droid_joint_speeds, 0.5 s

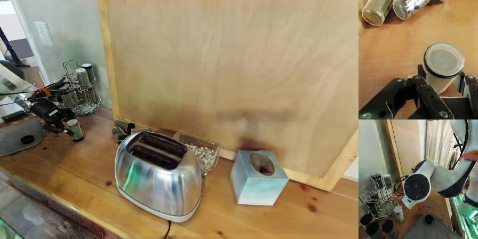R joints 14 4 17 -145 -55 119 -35, 414 70 47, 23 -68 -69, -95 -31 0, 42. Camera 84 -565 526, 75 35 -57, 45 -89 5

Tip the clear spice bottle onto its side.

[-0.08, -0.24, -0.05, -0.07, 0.31, 0.18, -0.34, 0.97]
